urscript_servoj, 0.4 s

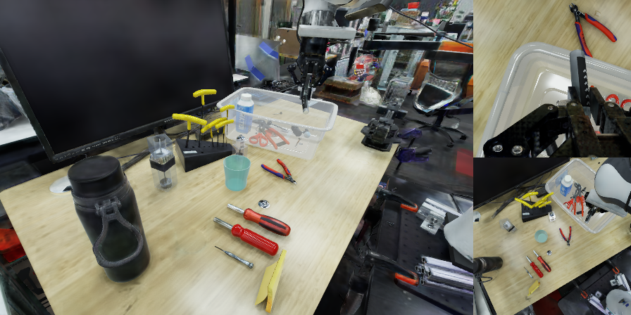R joints 5 6 -25 -121 15 114 34, 492 -125 215, -12 23 -97, 89 46 -1, 17. Camera 293 569 434, 44 -71 -55, -83 -55 5
servoj([0.0870, 0.0986, -0.4279, -2.1064, 0.2582, 1.9975, 0.5930])
rq_move(206)

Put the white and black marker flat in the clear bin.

servoj([-0.1246, 0.5164, -0.4139, -1.7374, 0.3667, 1.6958, 0.1155])
rq_move(255)
